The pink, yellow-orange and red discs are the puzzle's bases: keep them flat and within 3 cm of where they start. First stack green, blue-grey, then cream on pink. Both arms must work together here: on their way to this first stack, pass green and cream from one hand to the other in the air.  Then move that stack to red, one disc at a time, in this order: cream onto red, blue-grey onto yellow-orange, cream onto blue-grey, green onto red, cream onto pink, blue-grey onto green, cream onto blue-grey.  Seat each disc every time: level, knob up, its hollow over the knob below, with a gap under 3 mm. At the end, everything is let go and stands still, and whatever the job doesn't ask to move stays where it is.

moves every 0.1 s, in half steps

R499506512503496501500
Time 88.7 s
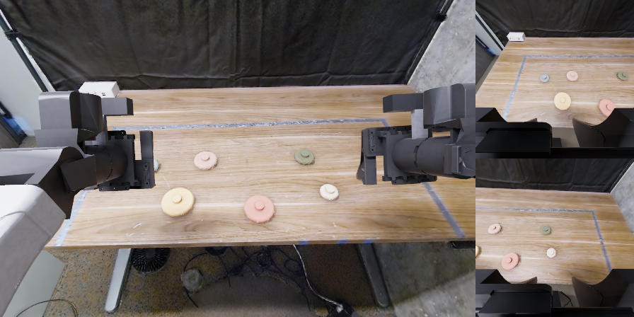C547 R572602333497570571600498506074 L448599333497568573600501503074

R497514523504492500500
R497530547509486500500
R494550566511480500500
R495560557506480499500
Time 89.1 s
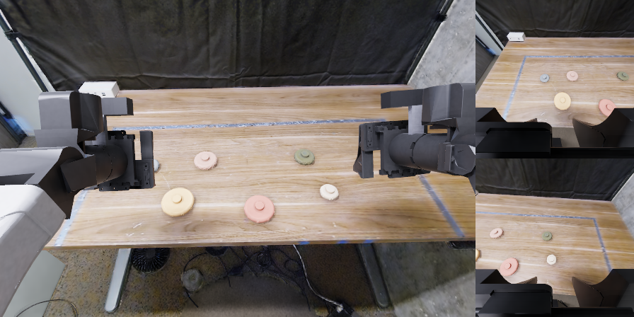C547 R572604340494566575599498510074 L448599333497568573600501503074

R492566561505476502500
R491558568510474502500
R490556577514472502500
R488564580514470502500
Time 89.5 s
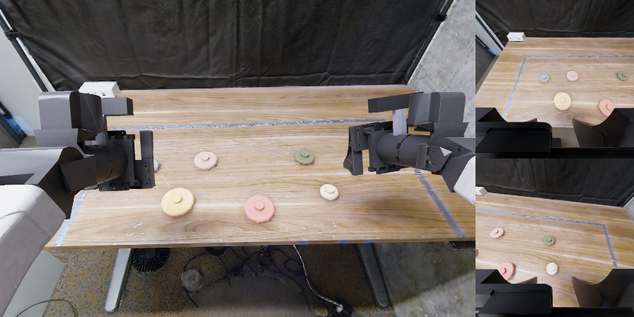C547 R571611350485562577598498521074 L448599333497568573600501503074

R487568578515470504500
R486564576515470504500
R486562576515470504500
R486560576518468505500
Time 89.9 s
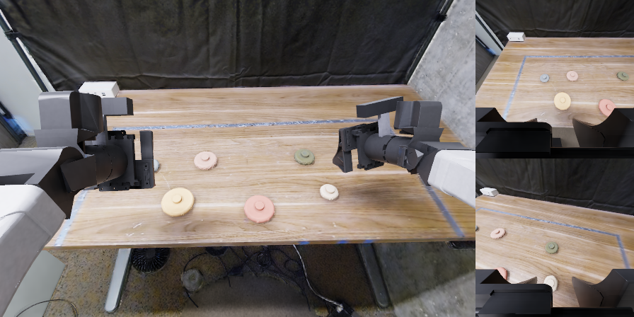C547 R570620362473556578594499533074 L448599333497568573600501503074

R486556576518468505500
R487550578518468507500
R485542583520470506500
R485534583522470505500
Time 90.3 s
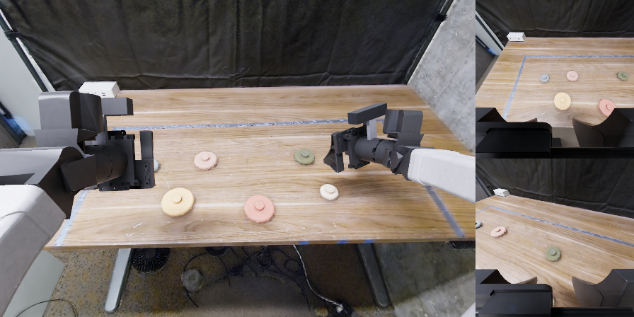C547 R569630374461551577589501545074 L448599333497568573600501503074

R482540576520472506500
R478546564516476506500
R481546550513480505500
R479544536509486505500
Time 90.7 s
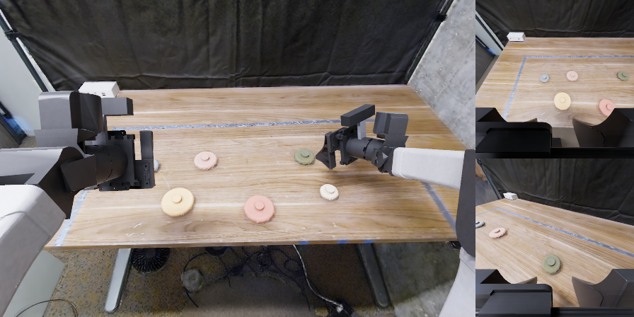C547 R566636384452544576585500553074 L448599333497568573600501503074

R478538525508488503500
R479534521505492502500
R481534517504494500500
R482532514503494501500
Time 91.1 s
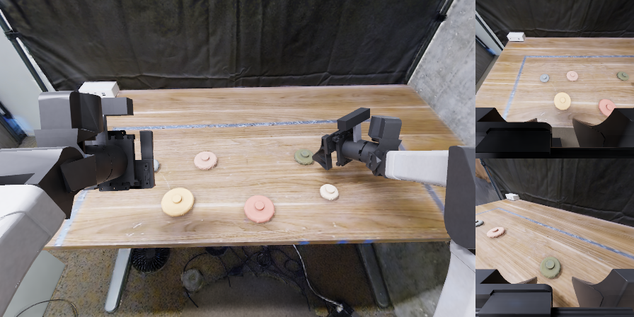C547 R565640387450541576583499555074 L448599333497568573600501503074

R482532508
R484532507
R485534505
R482536504
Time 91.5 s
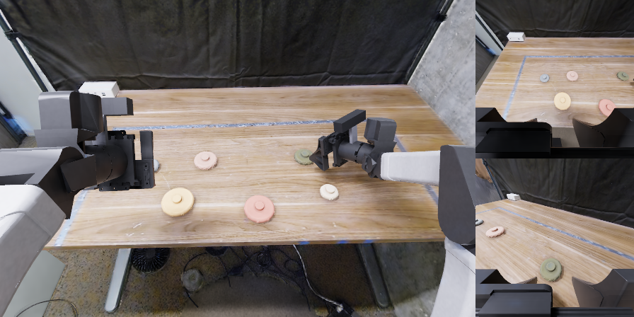C547 R563642388449540576583498556074 L448599333497568573600501503074

R486534502
R489530500
R494526501
R496524500
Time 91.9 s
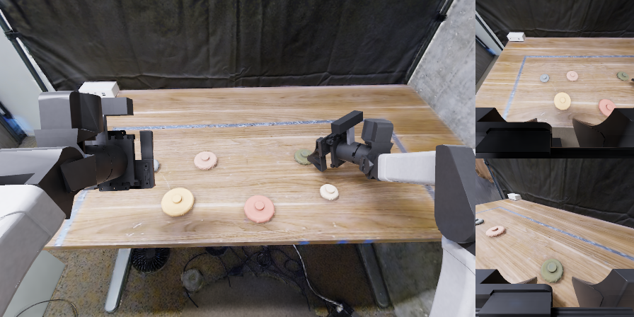C547 R562642388449540576582497557074 L448599333497568573600501503074

R495526498
R495526498
R495524498
R497514497
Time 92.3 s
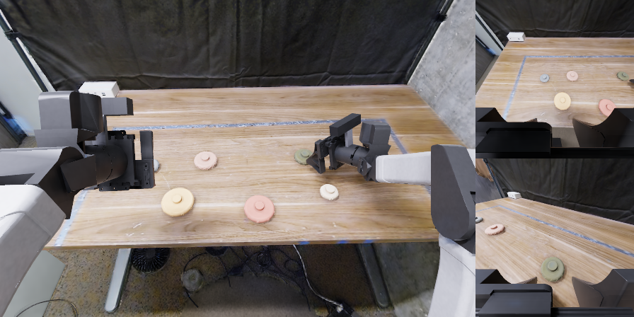C547 R562646388448541575582499557074 L448599333497568573600501503074

R497504499
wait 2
R494504507
R489512514500498500500
R481522522500496500500
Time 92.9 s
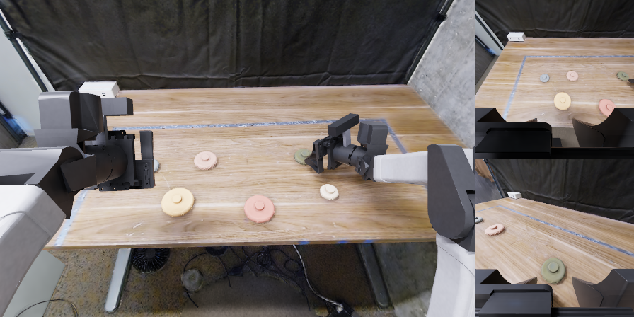C547 R560646389448541575582499558074 L448599333497568573600501503074

R479528522
R483528516497496499500
R487522515
R491514515
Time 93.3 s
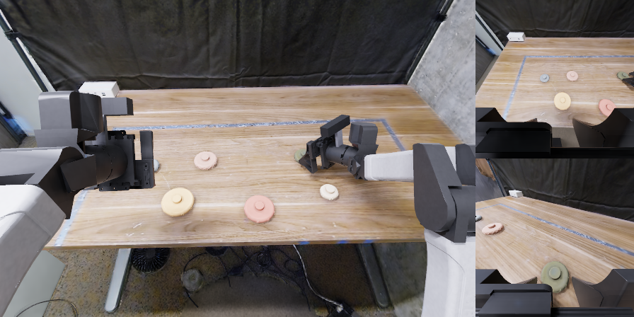C547 R557650393446541573580499560074 L448599333497568573600501503074

R494514511
R494516507
R494518507497500499500
R495518509
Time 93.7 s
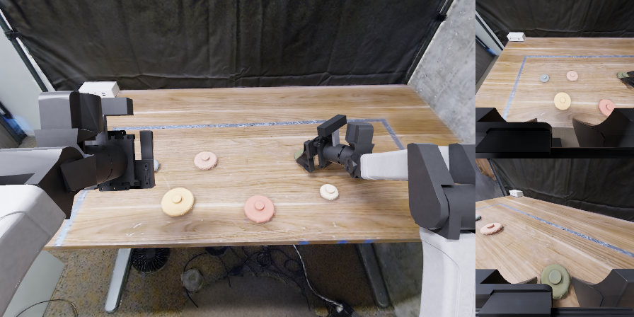C547 R556651394445541573580499560074 L448599333497568573600501503074

R494516511497498499500
R497514508
R499512503
R502514495
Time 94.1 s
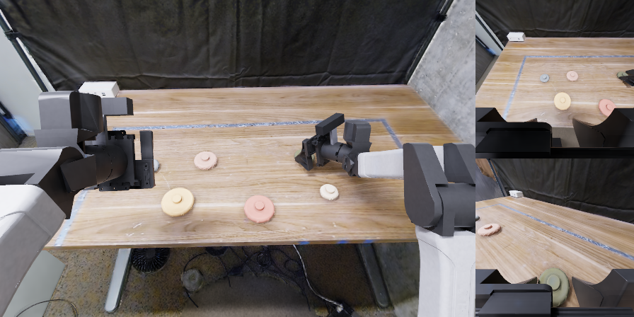C547 R555651397445540573579498561074 L448599333497568573600501503074

R500514491
R500514491
R500514491
R501514493
R501512493
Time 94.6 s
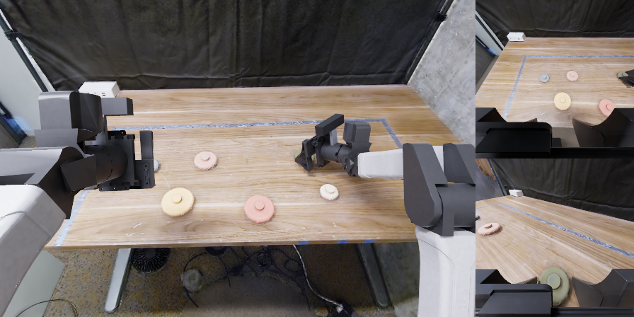C547 R555652396445541573579499561074 L448599333497568573600501503074

R500508496
R501504497
hold
hold
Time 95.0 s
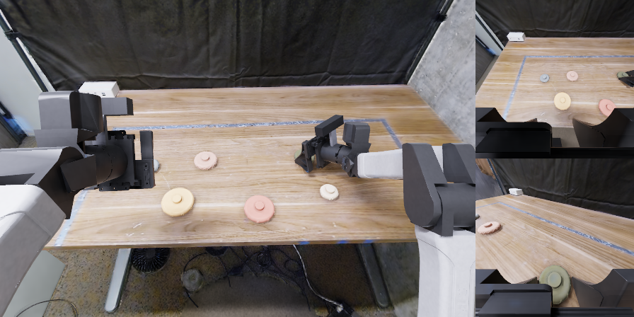C547 R555653396445542572579500561074 L448599333497568573600501503074

R501496502502500499460 L511502504502508499467
R500492504504500500460 L521504508504518500467
R501488506504500500460 L538510516507532501480
R501484508504500500460 L551516521509544500500
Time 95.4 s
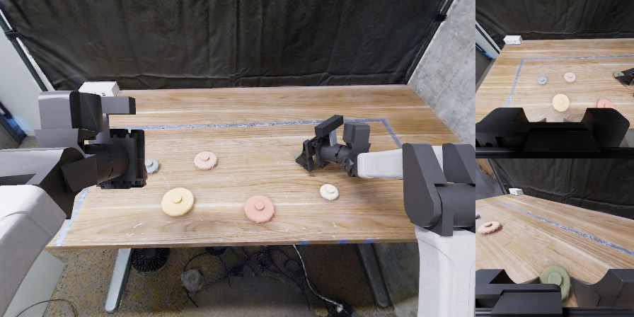C547 R555653396445542572579500561065 L450599334502566575600501497039

R500468511509500500460 L563522522509552500505
R501454513511500500490 L568522524509556500500
R500424515518500501490 L568522524511556500500
R501394517524500500490 L566526525508554499500
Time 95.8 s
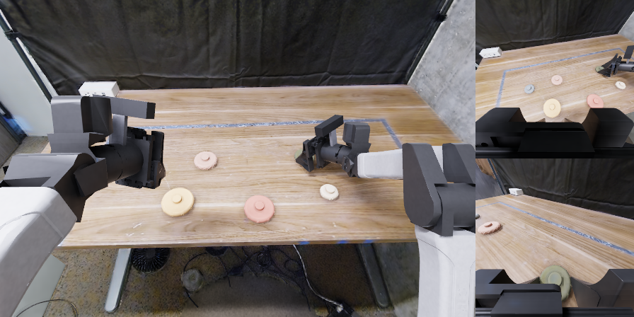C547 R555653396445542572579500561065 L459600337520561576596501473040

R501384517524500500490 L552528518506544499500
R485366505527490501490 L552528518506546499500
R468364488527482501490 L556528519506548499500
R466386482522480501490 L549526516504542498500
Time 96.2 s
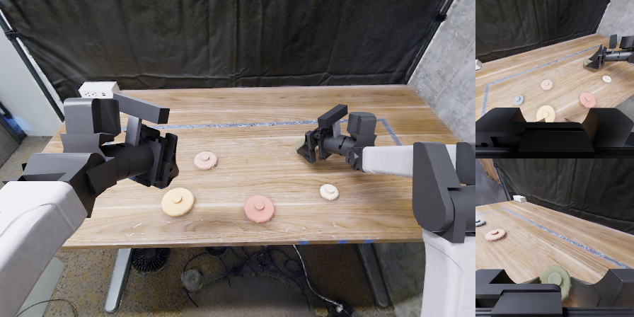C547 R554641396443536573577495563065 L465601340536558573589502455040

R448416462513472501490 L552528514504542498500
R436446445506464499490 L553524516505544498500
R442466443500466500490 L548520514507540497500
R436470435498462501490 L551520517506542495500
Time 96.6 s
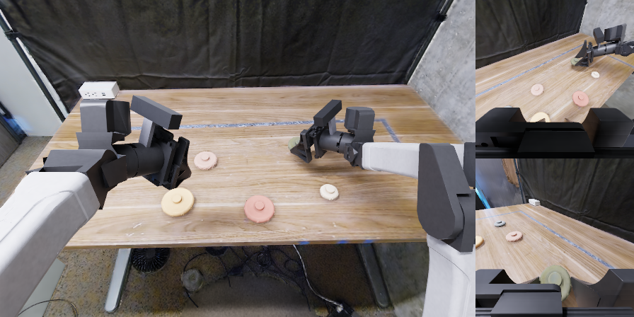C547 R546637391432536565567494574065 L471604342549557567580502440040

R432464432500458500490 L554516518508544494500
R443458440503464501490 L549512516507540497500
R436454436504460500490 L554510518509542496500
R435454433504458500490 L555504519510544493500
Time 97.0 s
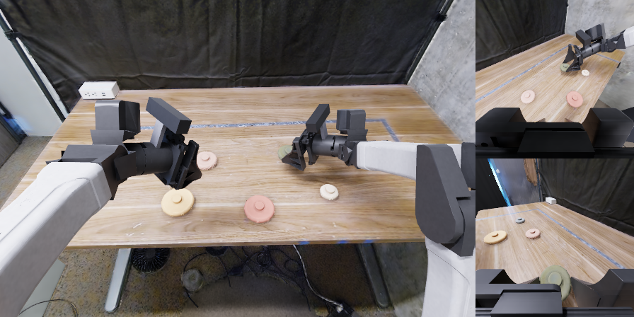C547 R537637383422538550553497585065 L478607344561554558568501427040

R445456441504464500490 L549502517510540493500
R440454439504462500490 L549506517510542493500
R435450439505460502490 L552510514509544491500
R445444450508464503490 L548508514507540492500
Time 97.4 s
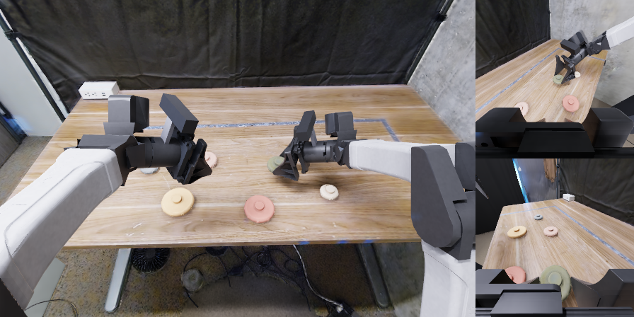C547 R527639373415541533537501593065 L484608347572550548554503416040

R440438448510462502490 L551512510506542493500
R438440445510460502490 L553514507506544493500
R446444452510464502490 L547514503503540492500
R441448446508462503490 L552522503500544491500
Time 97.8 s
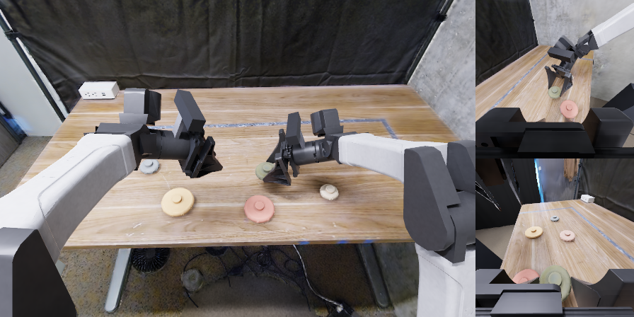C547 R518637365411542517520501598065 L490608351581545536538506408040

R442454445507462501490 L554528502499544492500
R455460454505470502490 L547526501499540492500
R467468465503476503490 L544534500497534493500
R480480474502484504490 L537536499495528494500
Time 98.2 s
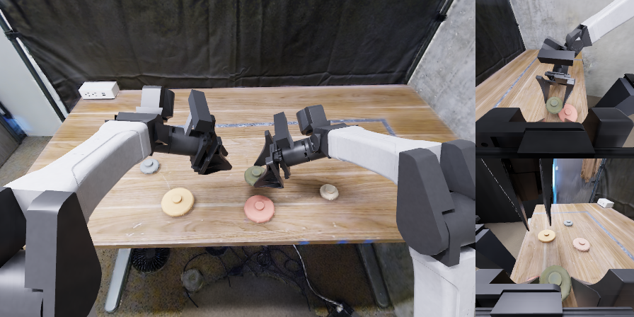C547 R511634358410543504505500600065 L497611353588543523522506403040

R486482482502488504490 L535536504496522495500
R489484490503490503490 L532534503496520495500
R489484494503492503490 L526530499496516495500
R490482498504494505490 L522526499496512495500
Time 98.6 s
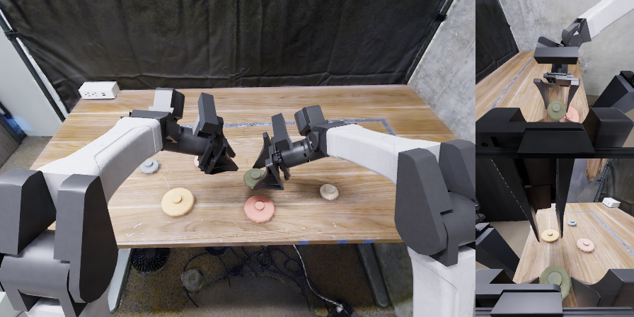C547 R511634357410543501501501600065 L500614355590541516515506401040

R491482500504496505490 L515526500495508498500
R492482501504496505490 L514526502495506498500
R492482501504496505490 L515526504495506498500
R493482503504496505490 L515528504495506498500
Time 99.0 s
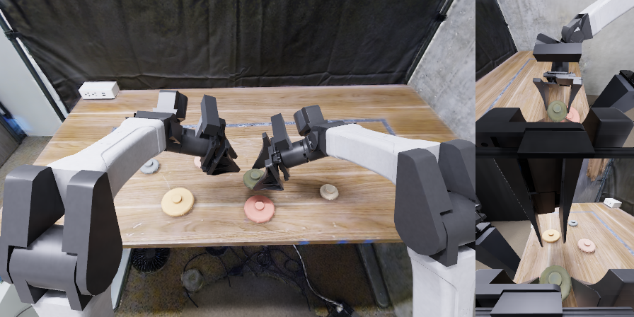C547 R510633356410543500500501600065 L501616356590541515514505401040

R493484503504498505490 L512522503497504497500
R495490502 L512518501
R498494501 L509512500
R498496501 L508514499
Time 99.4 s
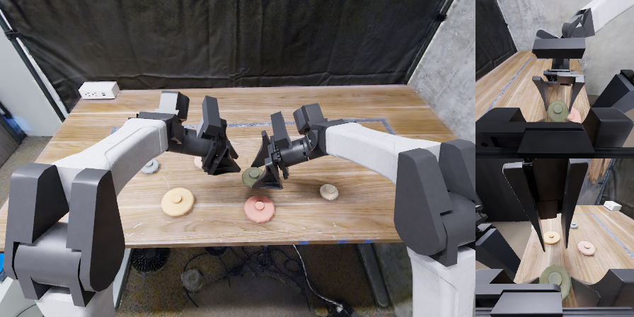C547 R509632356409542500499500600065 L502617357590541515514506401040

R499496503 L509514496
R499496503 L509514496497504497500
L507516497
L505516498
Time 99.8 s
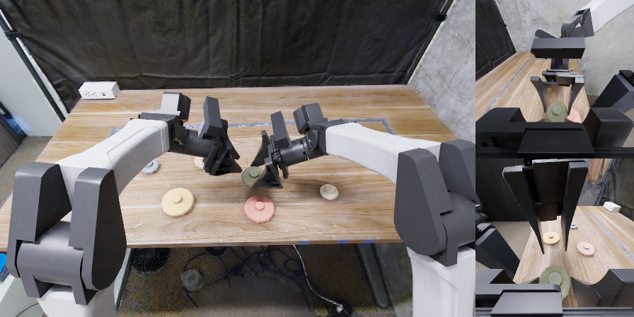C547 R509632357409542500499499600065 L503618357591540513512505401040

L501512497
L499504498
hold
hold
